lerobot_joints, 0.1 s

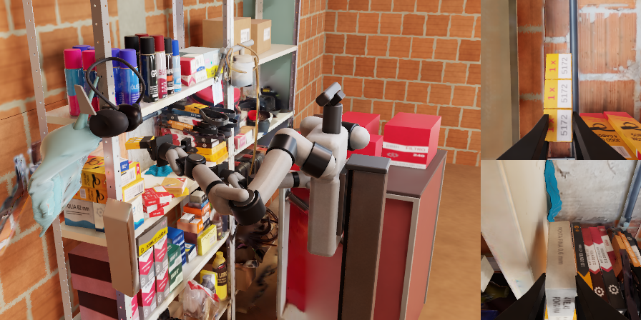R joints 2 41 -29 -123 -63 50 -2, 585 -230 32, 97 -23 -4, 4 -2 100, 23. L joints -26 61 -22 -131 -28 16 -10, 621 135 258, 91 -42 -1, -1 0 -100, 20. Torso joints 684. Base. Camera -296 1605 825, 35 -87 -34, -93 -37 0
{"right_j1.pos": 1.6, "right_j2.pos": 40.8, "right_j3.pos": -28.6, "right_j4.pos": -122.6, "right_j5.pos": -63.2, "right_j6.pos": 50.2, "right_j7.pos": -1.7, "right_grip.pos": 25, "left_j1.pos": -26.2, "left_j2.pos": 61.0, "left_j3.pos": -22.3, "left_j4.pos": -130.6, "left_j5.pos": -28.1, "left_j6.pos": 16.1, "left_j7.pos": -9.7, "left_grip.pos": 22, "t1.pos": 683.7, "forward.pos": 0.0, "left.pos": 0.0, "turn_left.pos": 0.0}

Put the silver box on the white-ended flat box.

{"right_j1.pos": -0.9, "right_j2.pos": 43.4, "right_j3.pos": -30.3, "right_j4.pos": -128.1, "right_j5.pos": -64.7, "right_j6.pos": 51.6, "right_j7.pos": -5.6, "right_grip.pos": 12, "left_j1.pos": -26.2, "left_j2.pos": 61.0, "left_j3.pos": -22.3, "left_j4.pos": -130.6, "left_j5.pos": -28.1, "left_j6.pos": 16.1, "left_j7.pos": -9.7, "left_grip.pos": 9, "t1.pos": 683.7, "forward.pos": 0.0, "left.pos": 0.0, "turn_left.pos": 0.0}
